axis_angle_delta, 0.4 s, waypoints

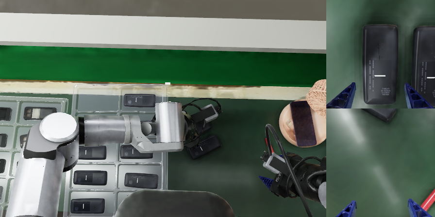R 216 -314 113, 23 44 -87, 88 -47 0, 57. L 339 -97 48, 17 -31 -93, -88 -48 0, 57. Camera 154 -9 1125, 23 1 -97, 2 -100 0

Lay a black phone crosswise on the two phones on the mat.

right position: 0.4 1.3 -0.2; rotation: 0.16 -0.03 0.99 0.9; gripper: 5.7
left position: -3.9 5.3 0.8; rotation: -0.31 -0.10 -0.94 4.2
